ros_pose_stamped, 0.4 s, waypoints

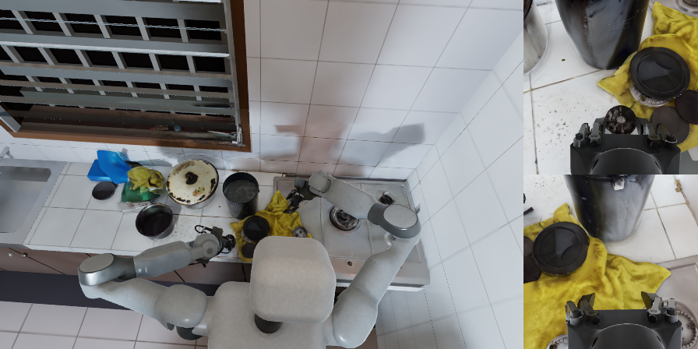R 556 -65 79, 10 41 -91, 98 -18 2, 76. L 375 192 56, 48 -16 -86, -31 -95 1, 49. Camera -112 8 1351, 55 4 -83, 6 -100 0
right_pose: {position: {x: 0.5557, y: -0.0652, z: 0.0795}, orientation: {x: -0.748, y: -0.628, z: -0.173, w: 0.130}}
right_gripper: {position: 0.0760}
left_pose: {position: {x: 0.3747, y: 0.1920, z: 0.0558}, orientation: {x: 0.954, y: -0.152, z: 0.256, w: 0.044}}
left_gripper: {position: 0.0485}

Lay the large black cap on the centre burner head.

right_pose: {position: {x: 0.4916, y: -0.0137, z: 0.0788}, orientation: {x: -0.738, y: -0.640, z: -0.174, w: 0.123}}
right_gripper: {position: 0.0506}
left_pose: {position: {x: 0.3896, y: 0.2374, z: 0.0512}, orientation: {x: 0.960, y: -0.109, z: 0.258, w: 0.027}}
left_gripper: {position: 0.0053}
